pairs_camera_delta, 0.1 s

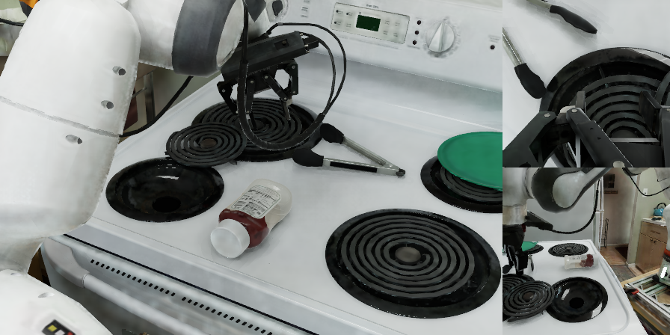R 33 -84 1318, 26 80 55, -95 32 -1, 55. Camera 687, 0 -85 -53

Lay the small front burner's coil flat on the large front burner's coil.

position x=+0 y=+7 z=+17 rotation rx=-0.4 ry=-2.2 rz=+2.7 grip=-1
